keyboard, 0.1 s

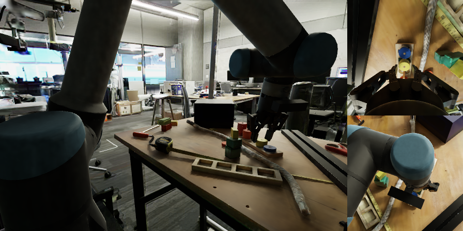R 298 204 578, -5 97 24, -98 0 -20, 45. Camera 250, 0 21 98, 100 2 0

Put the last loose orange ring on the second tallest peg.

> r6
